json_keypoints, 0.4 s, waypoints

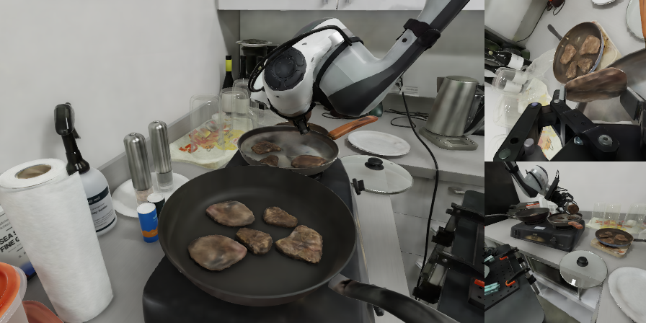R 613 -11 227, 33 -79 -51, -66 18 -72, 69. Camera 257 649 481, 56 -68 -48, -77 -64 1
{"arm": {"points": [572.5, 84.6, 288.2, 642.1, -18.9, 259.5, 583.1, -2.6, 195.2]}}

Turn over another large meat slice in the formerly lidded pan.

{"arm": {"points": [560.3, 74.0, 279.8, 639.3, -7.2, 233.2, 596.3, -26.1, 219.0]}}
